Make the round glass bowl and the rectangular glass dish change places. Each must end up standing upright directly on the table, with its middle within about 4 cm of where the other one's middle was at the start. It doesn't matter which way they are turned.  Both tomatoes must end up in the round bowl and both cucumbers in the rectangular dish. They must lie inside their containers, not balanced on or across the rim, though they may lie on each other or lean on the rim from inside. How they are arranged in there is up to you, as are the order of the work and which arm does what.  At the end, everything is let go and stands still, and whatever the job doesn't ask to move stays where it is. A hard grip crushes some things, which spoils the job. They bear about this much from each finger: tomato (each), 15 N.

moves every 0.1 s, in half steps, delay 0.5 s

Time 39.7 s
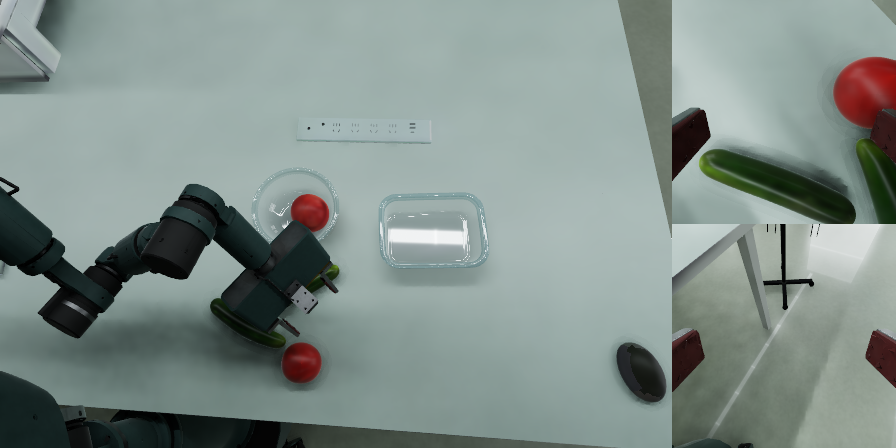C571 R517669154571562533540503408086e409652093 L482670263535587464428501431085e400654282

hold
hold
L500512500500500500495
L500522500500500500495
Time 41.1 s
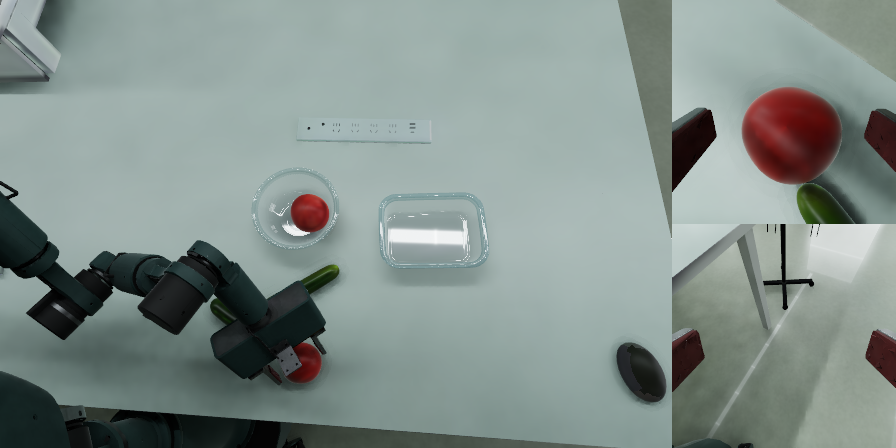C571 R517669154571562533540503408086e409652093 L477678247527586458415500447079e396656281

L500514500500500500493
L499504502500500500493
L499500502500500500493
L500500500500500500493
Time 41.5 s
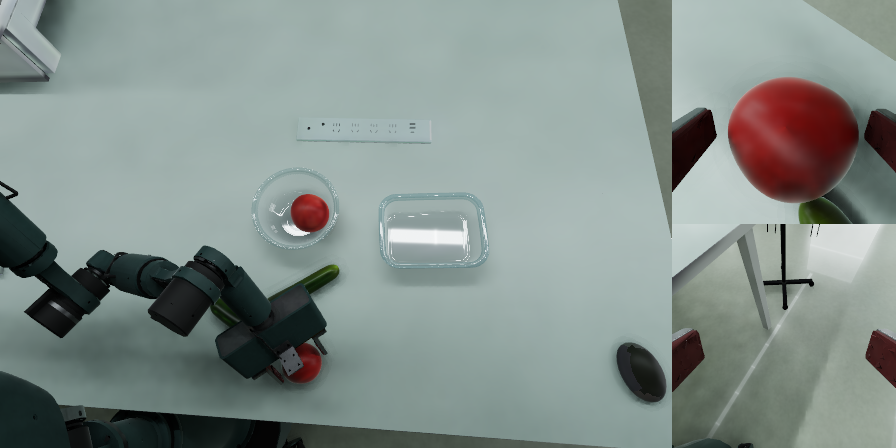C571 R517669154571562533540503408086e409652093 L476684247527587458415500447077e393658282

L500500500500500500493
L500500500500500500493
L500500500500500500493
L500500500500500500495
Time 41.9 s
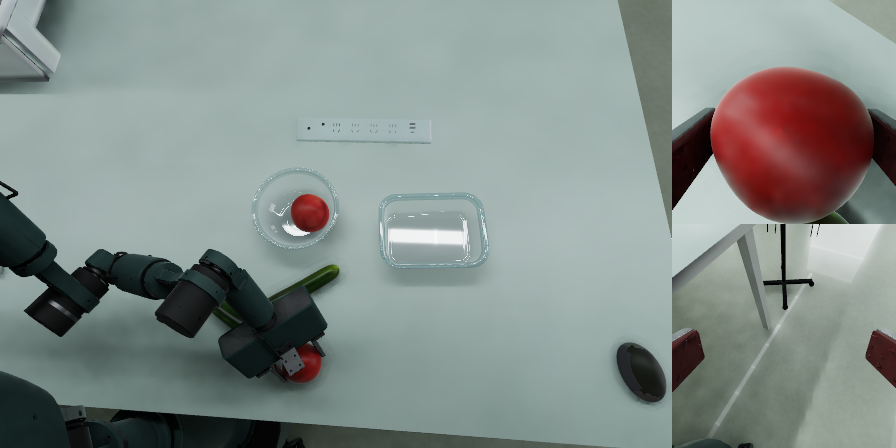C571 R517669154571562533540503408086e409652093 L476687247526587458415500447070e393658282

L500500500500500500495
L500488500500500500507
L500476500
L500474500
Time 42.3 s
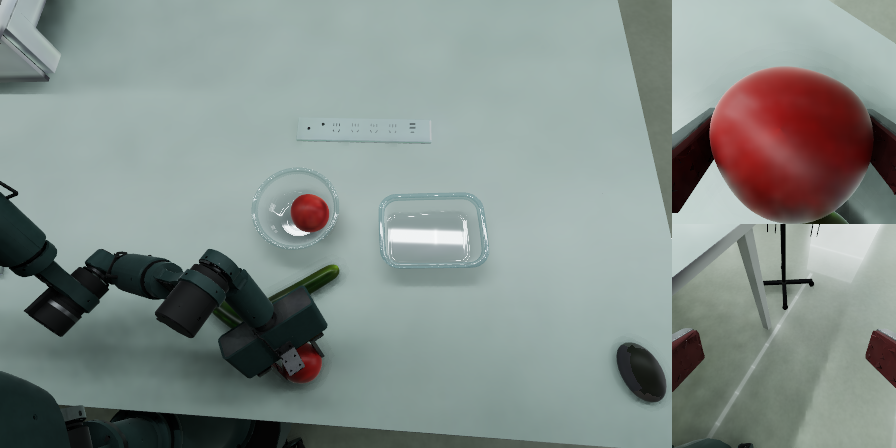C571 R517669154571562533540503408086e409652093 L476687247526587458415500447065e393658282

L500472500
L500472500
L503470499
L501472498
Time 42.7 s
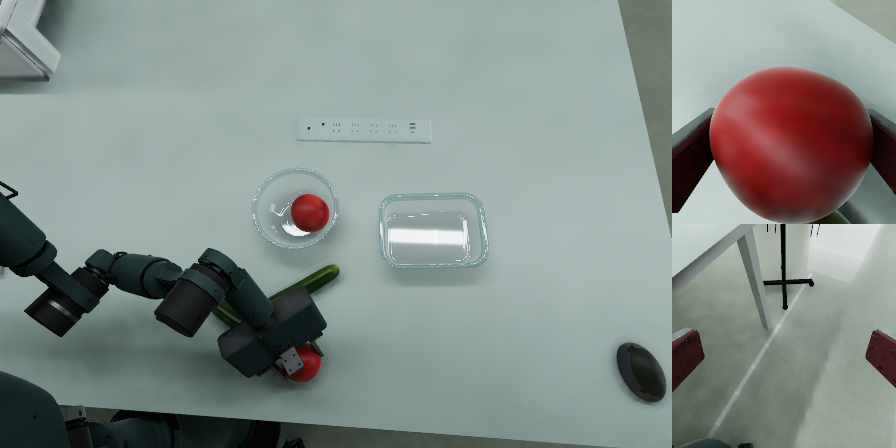C571 R517669154571562533540503408086e409652093 L476686247525587458415499447065e393658282

L501472498
L500472500
L502472501
L502484501
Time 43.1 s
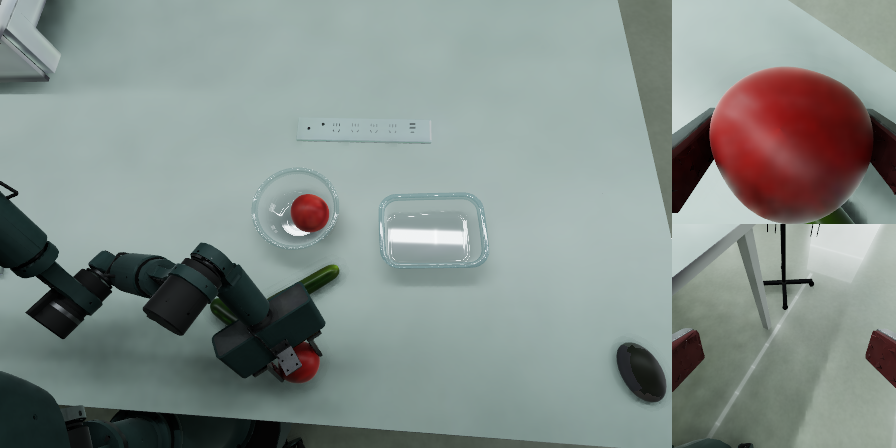C571 R517669154571562533540503408086e409652093 L476680247526587458415500447065e395657281

L500496500
hold
hold
L505498524502494501500e503500503
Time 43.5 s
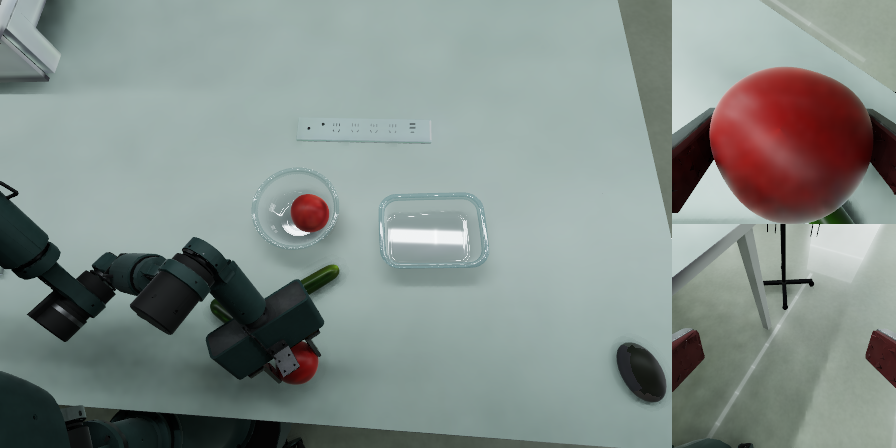C571 R517669154571562533540503408086e409652093 L476674247526587458415500447065e398655280

L514490585505476502500e509498513
L517480657511456505500e519496526
L504472706514440508500e526492536
L480462728512428512500e530490540
L454458718508424512500e530486540
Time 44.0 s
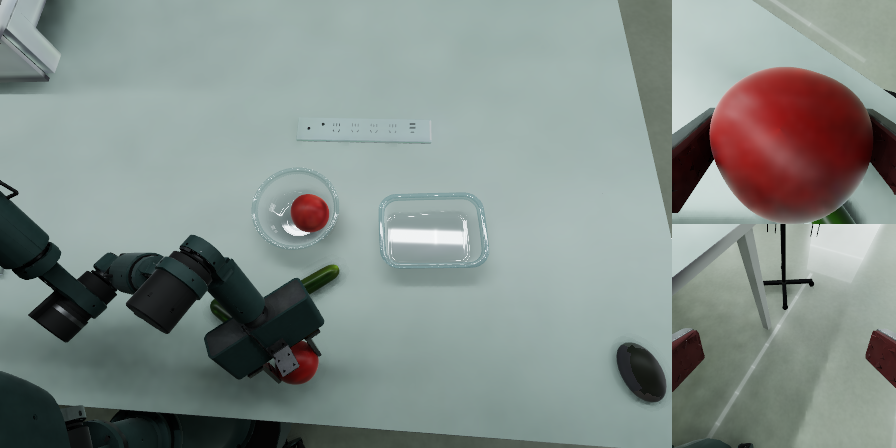C571 R517669154571562533540503408086e409652093 L476672248526587458415500447065e400654280

L438460681503430508500e526488536
L439466635499444506500e522488530
L457480575500466504500e514492517
L485490528500486500500e506496507
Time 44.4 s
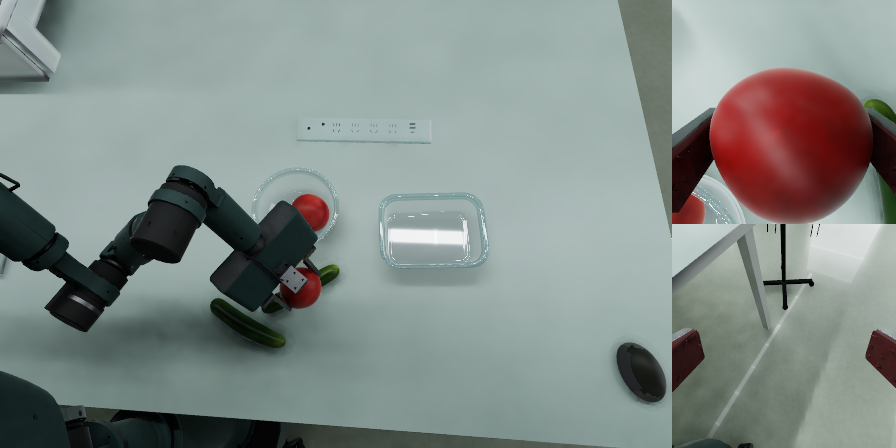C571 R517669154571562533540503408086e409652093 L478669277533591473435501424065e402654284

L498498505
hold
hold
hold
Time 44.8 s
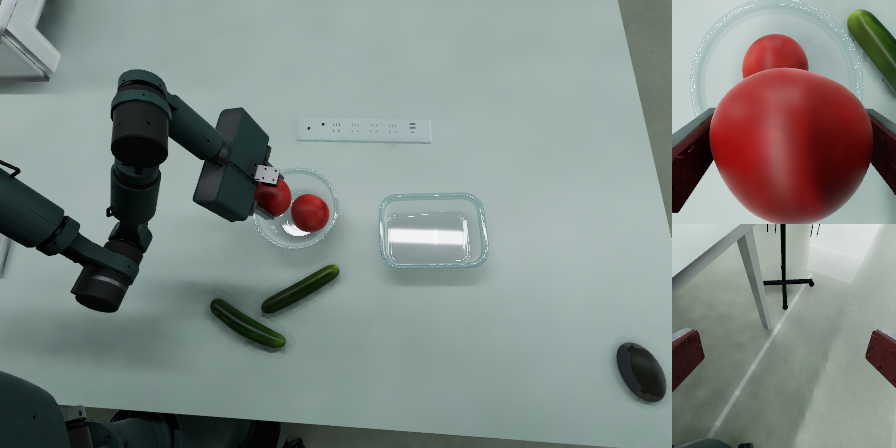C571 R517669154571562533540503408086e409652093 L465661318533594494483500401065e408651292

L500512500
L501522498
L501526498
L500526500
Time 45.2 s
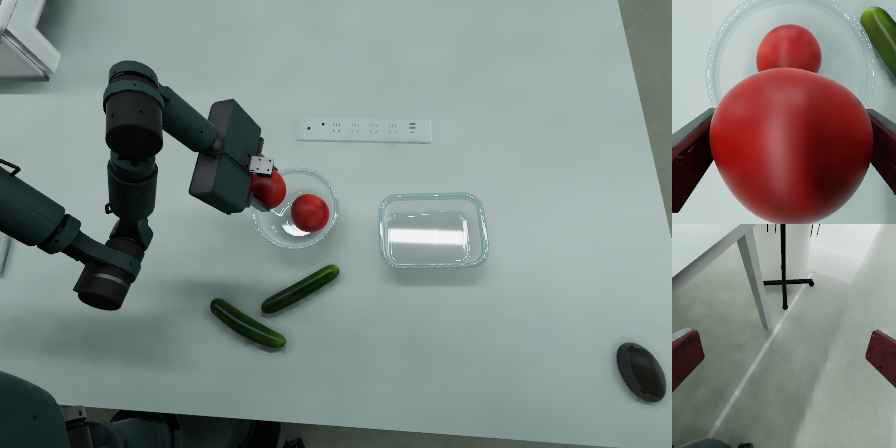C571 R517669154571562533540503408086e409652093 L464660320533594495487500401065e408651293

L498526499
L498526499
L500526500
L500526500
L500526500
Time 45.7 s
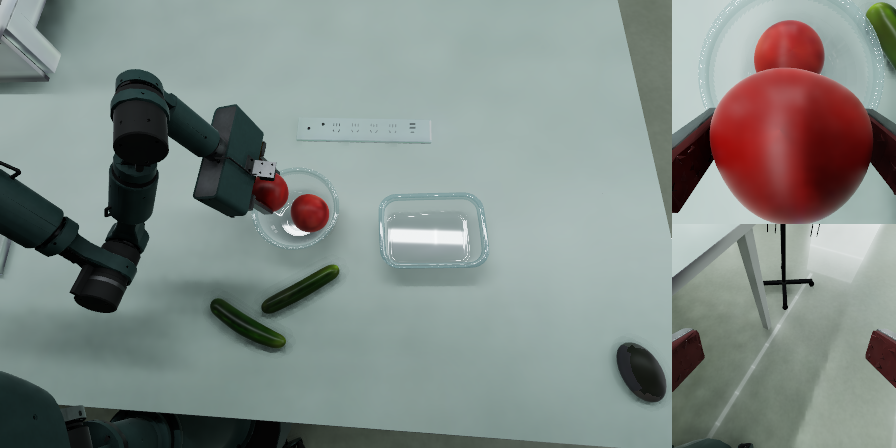C571 R517669154571562533540503408086e409652093 L464664320534594496487500401065e405653292

L501526498
L499526497
L498528499
L500528500
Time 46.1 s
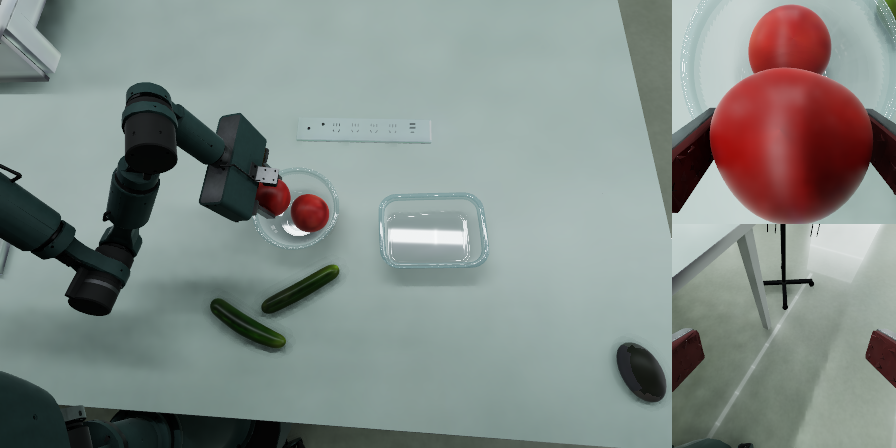C571 R517669154571562533540503408086e409652093 L464669320534594496487500401065e401655291

L500526500
L500520500
L498516499
L498510499499502502514
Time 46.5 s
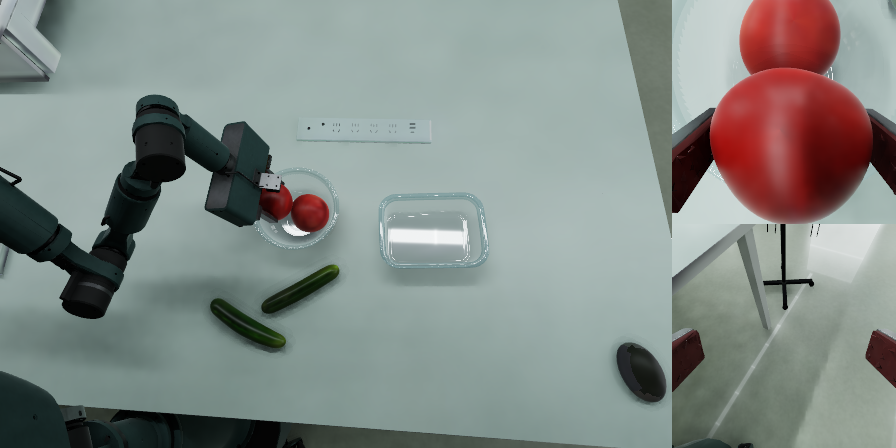C571 R517669154571562533540503408086e409652093 L464674320534594496487500401065e398657290

L498504499499502502509
hold
hold
hold
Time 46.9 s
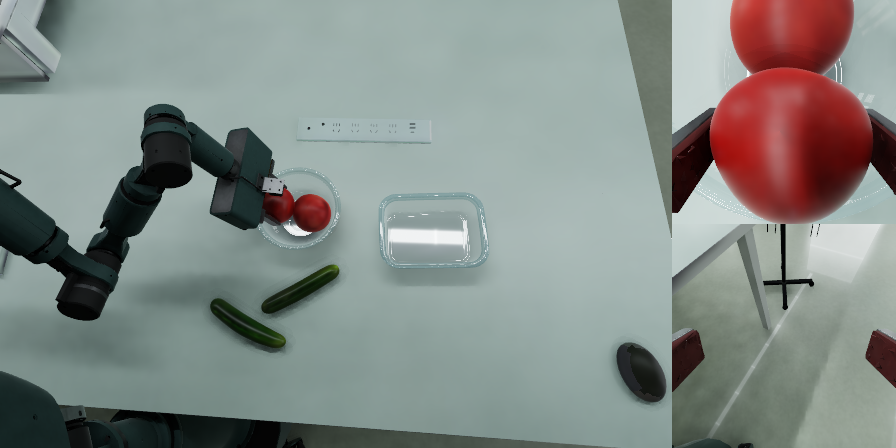C571 R517669154571562533540503408086e409652093 L465679320534594496487500401065e395658290

hold
hold
L500490500
L500478500
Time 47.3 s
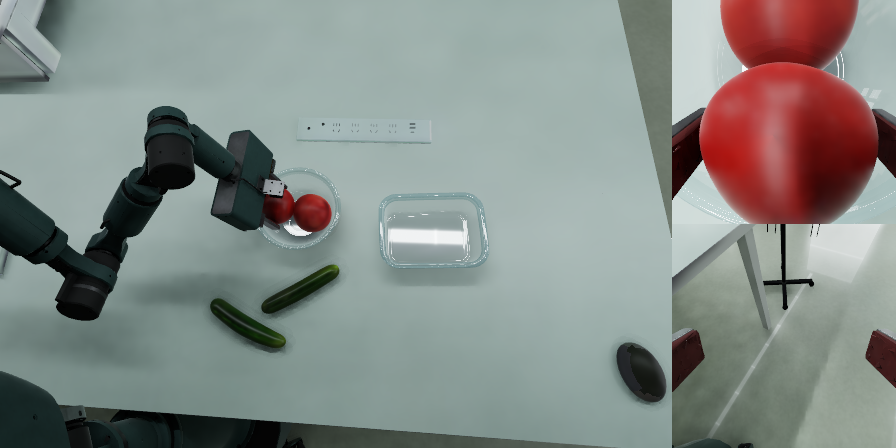C571 R517669154571562533540503408086e409652093 L464680320534594495486500401075e394658290

L502474501
L502474501
L500474500
L500474500
L502474501
L502472501
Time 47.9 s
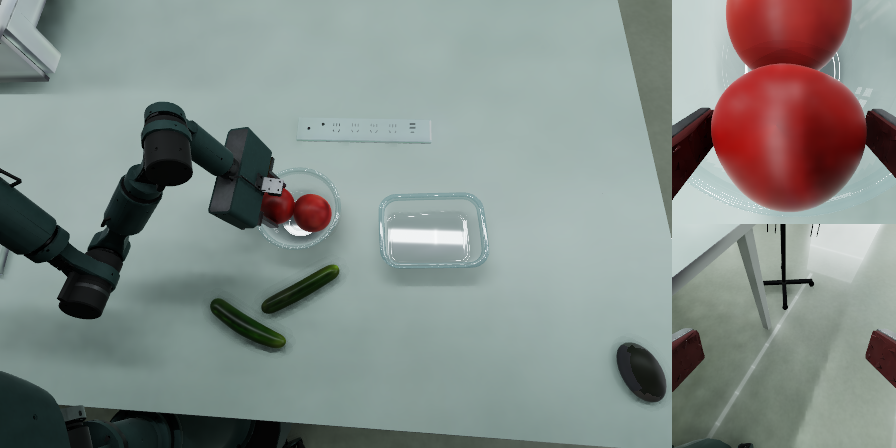C571 R517669154571562533540503408086e409652093 L464678320533594495486500401075e395658290

L500472500
L500474500
L502484501
L502496501
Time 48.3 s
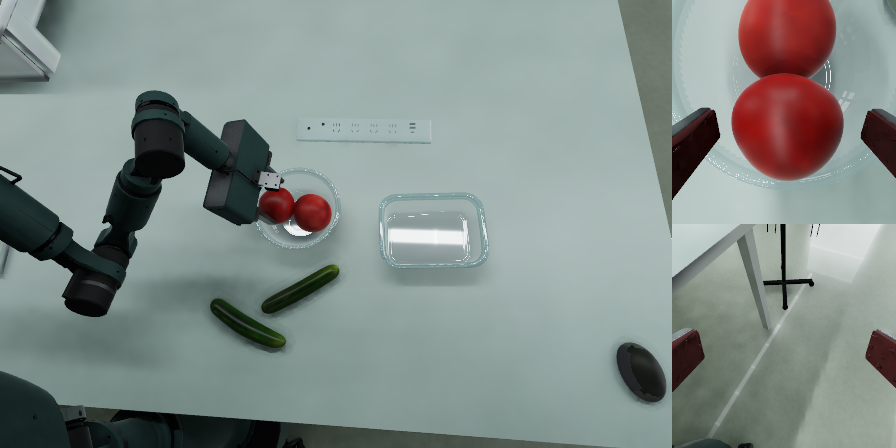C571 R517669154571562533540503408086e409652093 L464672320533594495486500401075e400656291

hold
hold
L501500498e498500499
L504500495502496501500e498502499
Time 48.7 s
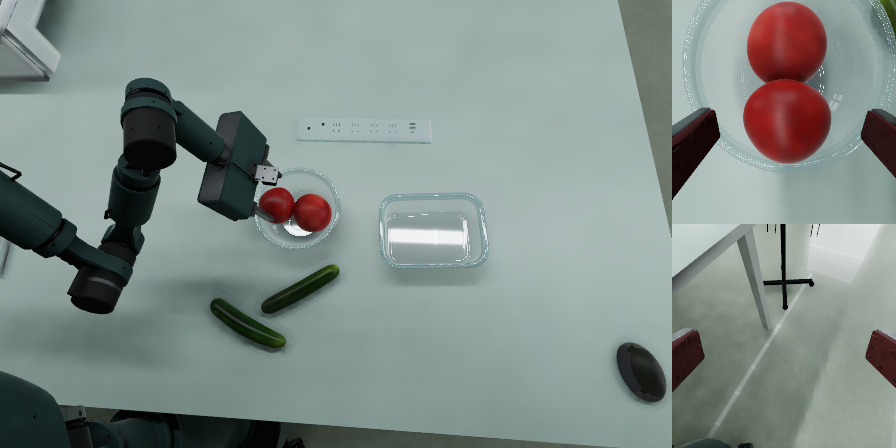C571 R517669154571562533540503408086e409652093 L464667320533594495486500401075e403654292

L509500491502492501500e499502502
L512502483501488503500e498502504
L514502478501486503500e498502504
L518502475501484503500e498502504
L520504470502482501500e498504504
